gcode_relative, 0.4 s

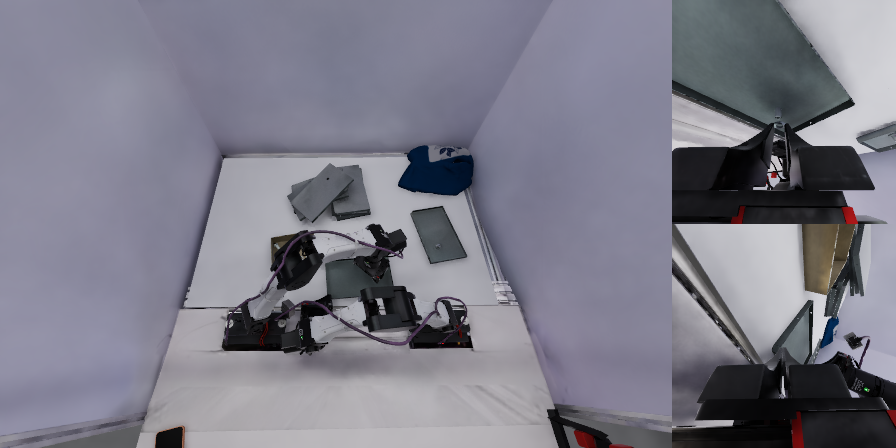R 82 68 23, 83 3 -55, 55 -12 83, 0. L 146 -108 45, -1 0 -100, 73 -68 -1, 18. Camera -167 40 969, 50 -1 -87, -1 -100 0

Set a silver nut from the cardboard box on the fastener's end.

T2 G91 G1 X-0.4 Y2.5 Z-12.2 A1.7 B0.4 C0.0 S0.0
